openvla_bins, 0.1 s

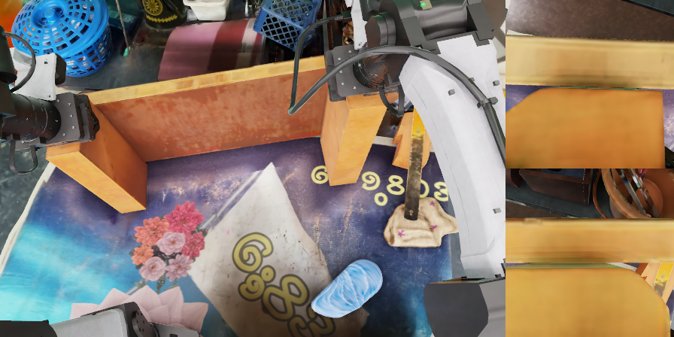R 161 -133 586, 4 -3 100, 99 -13 -5, 69. L -284 -65 617, 6 -1 100, 98 -17 -6, 66. Camera 738, -10 -40 -91

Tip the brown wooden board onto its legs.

128 128 128 128 128 128 76 128 128 128 128 128 127 68
